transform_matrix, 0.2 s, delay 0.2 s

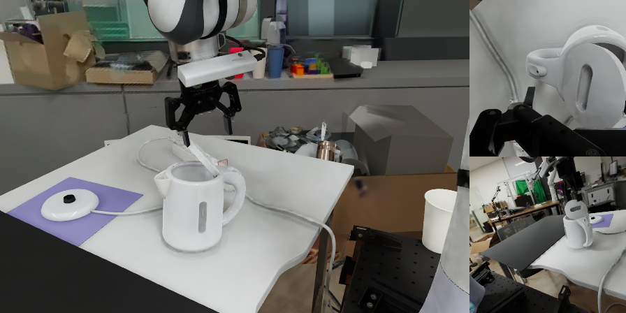R 481 -196 231, -9 -9 -99, 61 78 -13, 88. Camera 116 439 529, 39 -82 -42, -90 -43 0
matrix: -0.784 0.614 -0.086 0.481 0.620 0.779 -0.093 -0.196 0.010 -0.126 -0.992 0.231; gripper: 0.088

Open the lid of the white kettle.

matrix: -0.794 0.607 -0.022 0.473 0.608 0.794 -0.022 -0.203 0.004 -0.031 -1.000 0.236
